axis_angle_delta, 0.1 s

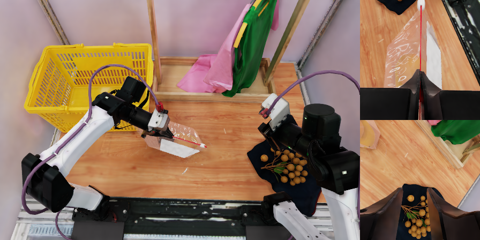R 188 -234 333, 73 43 -52, 65 -68 34, 35. L 203 50 238, -20 -86 -46, -94 31 -16, 2. Camera -167 0 971, 51 3 -86, 3 -100 -1

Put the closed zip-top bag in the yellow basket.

right position: 0.0 0.0 0.0; gripper: 3.6
left position: 0.0 -0.1 0.2; rotation: -0.87 -0.19 -0.45 0.6; gripper: 0.0
